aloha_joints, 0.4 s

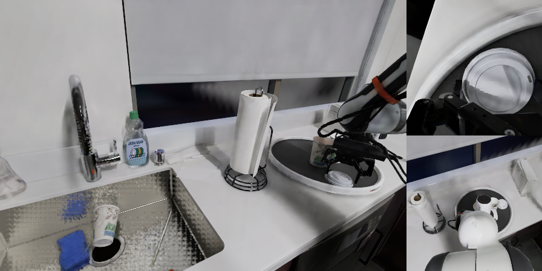R joints 3 16 -21 -133 10 148 34, 496 -163 34, 0 0 -100, 86 51 0, 82. Camera 125 554 450, 85 -35 -40, -37 -93 5
[0.055, 0.279, -0.361, -2.318, 0.175, 2.580, 0.594, 0.99]

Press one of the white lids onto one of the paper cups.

[0.055, 0.279, -0.360, -2.314, 0.174, 2.577, 0.594, 0.52]
